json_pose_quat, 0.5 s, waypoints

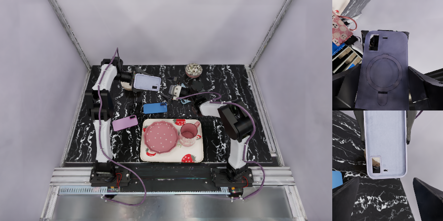R 419 38 205, 31 95 4, 70 -26 66, 87. L 438 123 218, -3 -95 -32, 72 -24 65, 76. Camera -171 15 976, 50 1 -87, 0 -100 -1
{"right": {"position": [0.419, 0.038, 0.205], "rotation": [0.191, -0.379, -0.578, -0.697], "gripper": 0.087}, "left": {"position": [0.438, 0.123, 0.218], "rotation": [0.532, 0.749, 0.312, -0.242], "gripper": 0.076}}

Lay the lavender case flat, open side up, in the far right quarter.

{"right": {"position": [0.421, 0.040, 0.208], "rotation": [0.188, -0.374, -0.577, -0.701], "gripper": 0.088}, "left": {"position": [0.436, 0.121, 0.222], "rotation": [0.534, 0.751, 0.308, -0.237], "gripper": 0.035}}
